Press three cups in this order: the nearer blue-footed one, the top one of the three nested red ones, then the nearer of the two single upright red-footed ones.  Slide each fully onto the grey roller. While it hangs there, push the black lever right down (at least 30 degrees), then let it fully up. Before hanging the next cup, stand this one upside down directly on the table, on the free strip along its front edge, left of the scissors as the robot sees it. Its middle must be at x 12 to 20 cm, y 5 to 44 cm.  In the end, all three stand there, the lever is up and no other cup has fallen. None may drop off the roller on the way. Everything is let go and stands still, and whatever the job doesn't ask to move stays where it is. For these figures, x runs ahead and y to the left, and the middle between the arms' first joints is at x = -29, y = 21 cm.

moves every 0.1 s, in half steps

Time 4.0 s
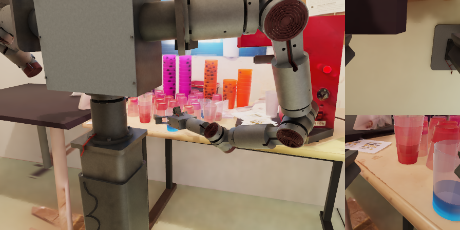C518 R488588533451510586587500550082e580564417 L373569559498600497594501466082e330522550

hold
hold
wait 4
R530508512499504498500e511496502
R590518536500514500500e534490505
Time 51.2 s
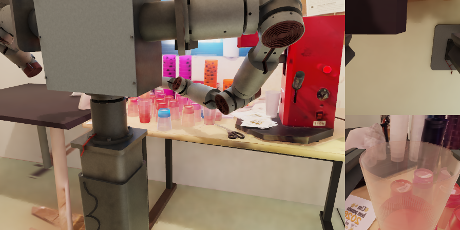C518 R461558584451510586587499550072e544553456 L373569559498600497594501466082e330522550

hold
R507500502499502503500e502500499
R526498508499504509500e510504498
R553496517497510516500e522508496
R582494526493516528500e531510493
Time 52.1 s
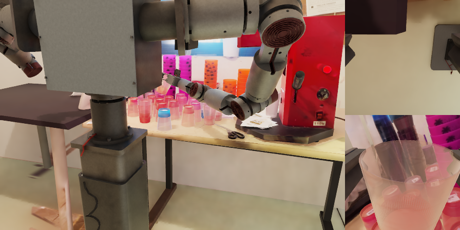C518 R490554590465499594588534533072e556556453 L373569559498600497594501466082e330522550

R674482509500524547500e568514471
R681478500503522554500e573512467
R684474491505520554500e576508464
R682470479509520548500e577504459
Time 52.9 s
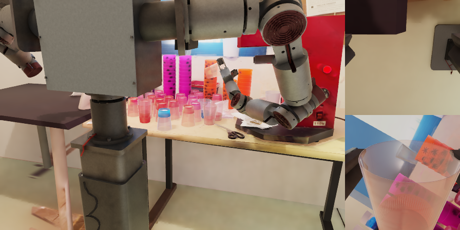C518 R564539582501474596541588523072e587558437 L373569559498600497594501466082e330522550

R629464451515508535500e558488460
R612466451516506532500e551486464
R591468456514502527500e543486467
R572472463509502520500e535488473
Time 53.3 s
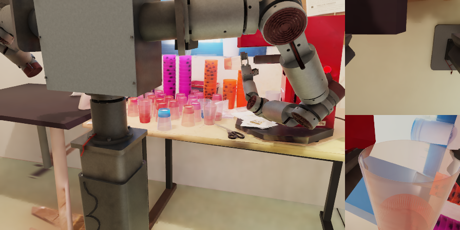C518 R583533573510466593522592531072e596556430 L373569559498600497594501466082e330522550

R552480473507502514500e525490480
R531488485505500509500e515494488
R512496493e505498496
hold
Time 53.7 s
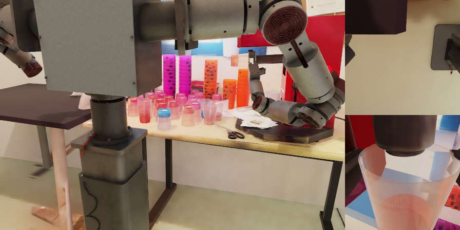C518 R591530569513463592516592535072e599554428 L373569559498600497594501466082e330522550

hold
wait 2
R511500496
R523500494
R529500492
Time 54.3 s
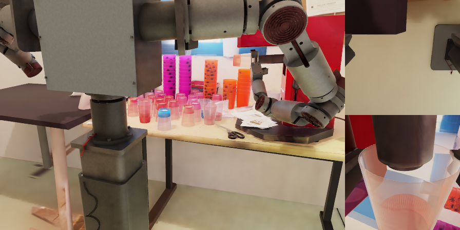C518 R594529569513463592515592535072e601553427 L373569559498600497594501466082e330522550

R528498490501500502500
R528500490
R529500492
R523500494
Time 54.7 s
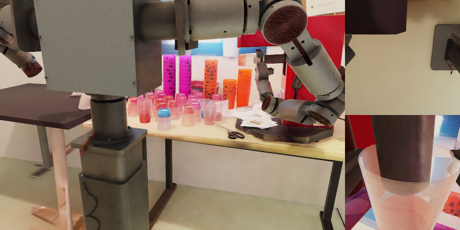C518 R599529567513463592514592536072e605551425 L373569559498600497594501466082e330522550

R523500492501500502500
R526500490
R528500490501500504500
R528500490
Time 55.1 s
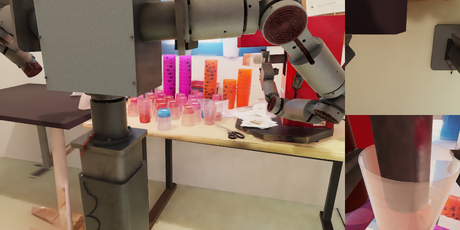C518 R603529565514462592512592536072e607549423 L373569559498600497594501466082e330522550

R524502491501500502500
R523500494501500502500
R521500494
R515500495501500502500
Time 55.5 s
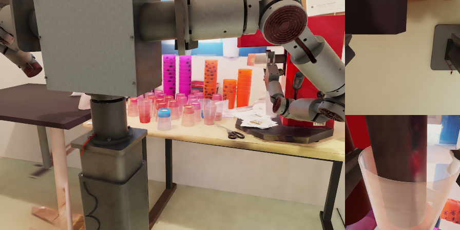C518 R608529563515462591510592537072e610548422 L373569559498600497594501466082e330522550

R513500495
R513500495
R514500497
R514500497
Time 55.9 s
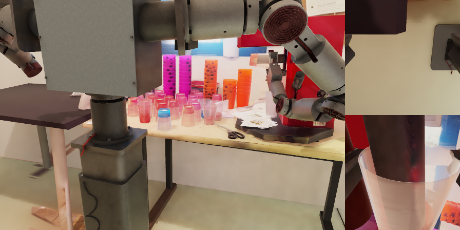C518 R611529563515462591509593537072e611547421 L373569559498600497594501466082e330522550

R509500497
R504500499500500500514
R500500500500500500511
R500500500500500500509
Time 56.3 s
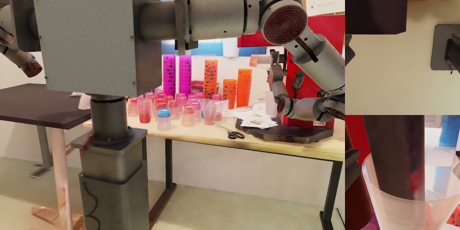C518 R612529562515462591509592537081e611546421 L373569559498600497594501466082e330522550

hold
hold
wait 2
R501502496
R499502492
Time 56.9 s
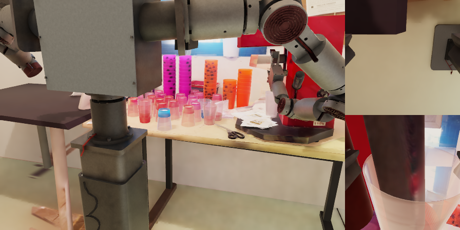C518 R612530562515462591509592537081e611546421 L373569559498600497594501466082e330522550

R499504492
R499504492
R499504492
R500504494
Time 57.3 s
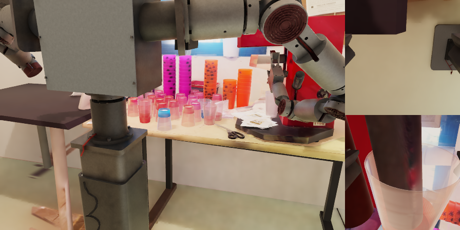C518 R612531560515462591509593537081e612546419 L373569559498600497594501466082e330522550

R500502494
R500502494
R501502496
R499502496
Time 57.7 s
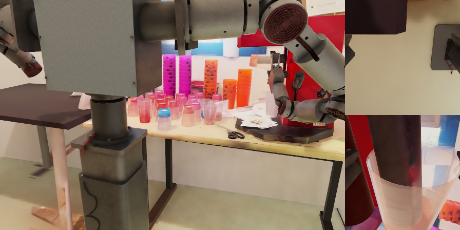C518 R612531559515462591509593537081e612546418 L373569559498600497594501466082e330522550

R499502496
R501502496
R501502496
R501502496
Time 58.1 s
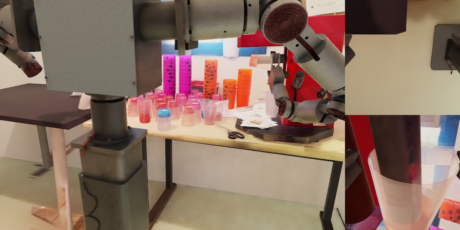C518 R611531558515462591509593537081e612546418 L373569559498600497594501466082e330522550

R498502494
R498502494
R501502496
R501502496
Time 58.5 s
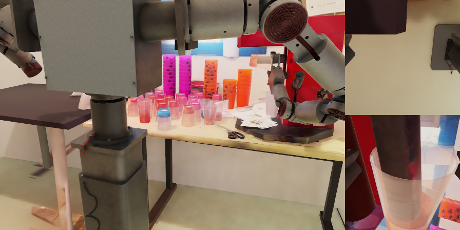C518 R611532557515462591509593537081e612546417 L373569559498600497594501466082e330522550

hold
hold
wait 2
R498504494499502498500e498502494
R491514480497504492500e493506481
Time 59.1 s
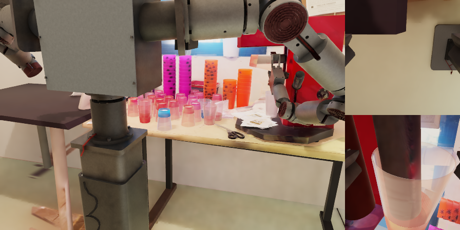C518 R611532556515462591512592536081e611546415 L373569559498600497594501466082e330522550

R483528459495506487500e488508460
R477540438491508482500e484508440
R476544417489512476500e481504424
R479544401490516472500e474500411
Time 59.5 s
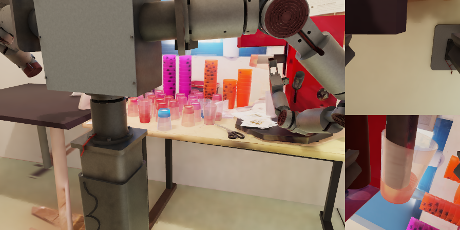C518 R607538542516464592530591530081e608547403 L373569559498600497594501466082e330522550

R482540392488518468500e471494402
R486530384487520464500e468482395
R492520379486522462500e467472393
R499510381486524461500e466462395
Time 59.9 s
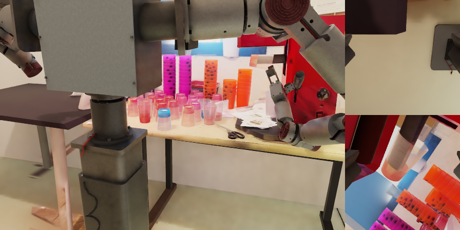C518 R604542519521466592558580516081e602543383 L373569559498600497594501466082e330522550

R502500389486524461500e469454403
R504492399484522463500e470448413
R504486411486518467500e473446425
R503486427489514470500e478452440
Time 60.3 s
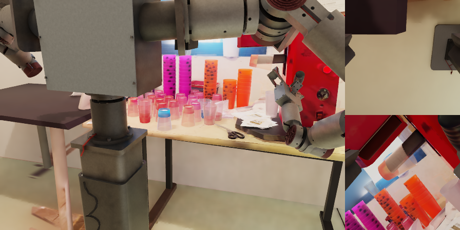C518 R604539501525468591577563501081e597535367 L373569559498600497594501466082e330522550

R502488448492512477500e482462457
R502494470493508488500e489478476
R500498487e496490489
hold
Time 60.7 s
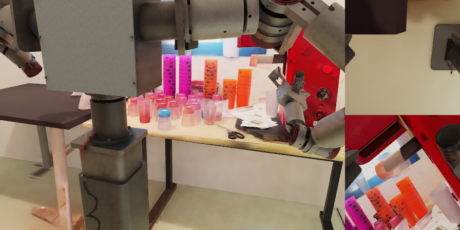C518 R604537494527469591584554493081e594529361 L373569559498600497594501466082e330522550

hold
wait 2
R508492504496504489494
R515484507491506476494
R513490506494504483489
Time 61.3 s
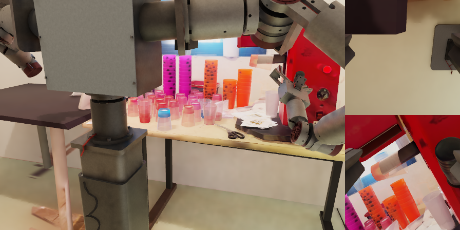C518 R606535495527469591589545489076e595528361 L373569559498600497594501466082e330522550

R513490506492506484489
R516484509489508476489
R510488505493504486489
R512488504492504484489
